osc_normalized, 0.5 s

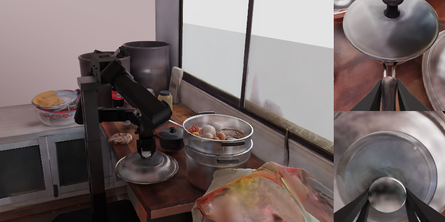R 140 -243 103, 8 24 -97, 97 -26 2, 50. L 256 1 117, 63 -37 -68, -50 -87 0, 24. Camera -326 -1710 923, 35 87 -34, 93 -37 0

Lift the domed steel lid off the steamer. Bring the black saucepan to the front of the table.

[0.004, -0.011, -0.106, 0.000, 0.000, 0.000, 0.84, -0.022, -0.015, -0.090, 0.007, -0.009, 0.002, 1.00]
